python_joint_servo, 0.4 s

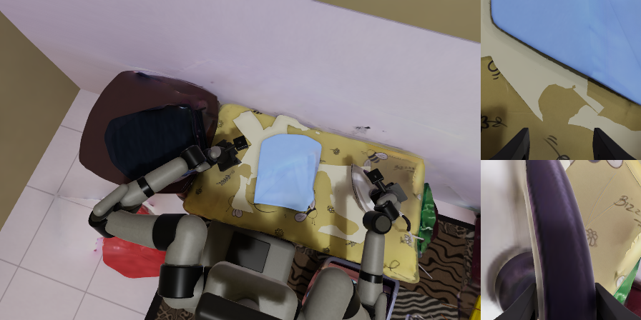R joints 15 43 13 -129 -43 49 -65, 467 -391 162, 50 -14 -85, 63 -62 47, 32. L joints -1 70 -12 -137 41 50 -24, 401 171 177, 32 -49 -81, -78 -63 8, 38. Camera 119 58 1181, 27 9 -96, 33 -94 0
right.servo_j([0.259, 0.754, 0.227, -2.254, -0.743, 0.863, -1.130])
right.gripper.move(0.032)
left.servo_j([-0.021, 1.223, -0.215, -2.390, 0.712, 0.869, -0.427])
left.gripper.move(0.038)

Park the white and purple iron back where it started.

right.servo_j([0.221, 0.743, 0.310, -2.138, -0.715, 0.823, -1.107])
right.gripper.move(0.000)
left.servo_j([-0.029, 1.169, -0.389, -2.428, 0.577, 0.796, -0.384])
left.gripper.move(0.039)
